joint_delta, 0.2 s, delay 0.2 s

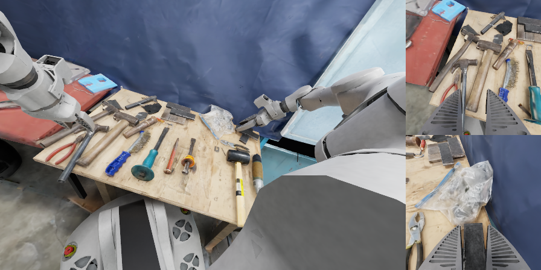R joints 27 -71 -152 -43 79 12 57, 370 -595 38, 43 31 -84, 62 -78 3, 56. L joints -57 48 137 -125 -142 24 41, 362 110 155, 39 -15 -91, -37 -93 0, 55. Base. Head -27 47. Camera -114 -3 577, 58 -44 -68, -40 -89 23

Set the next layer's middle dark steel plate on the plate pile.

R546486474472466485496502 L500500500500500500500501 B500500500 E500499
